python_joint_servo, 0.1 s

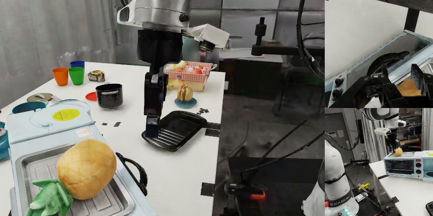R joints 6 -27 -5 -149 15 126 -6, 410 57 276, 7 25 -97, -1 97 25, 41. Camera 374 464 520, 4 -89 -45, -100 -5 0
arm.servo_j([0.099, -0.468, -0.080, -2.595, 0.253, 2.204, -0.112])
arm.gripper.move(0.041)

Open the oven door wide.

arm.servo_j([0.099, -0.468, -0.167, -2.663, 0.424, 2.279, -0.118])
